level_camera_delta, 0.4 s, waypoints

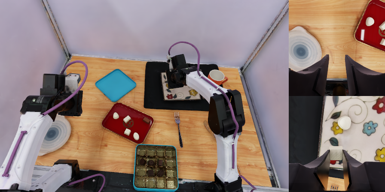R 172 775 600, -12 82 56, 98 0 21, 26. L -267 654 372, 5 81 58, 100 0 -8, 34. Camera 847, 2 83 56, 100 -3 0

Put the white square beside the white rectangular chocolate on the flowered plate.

R559508561500518500488 L500500500500500500499
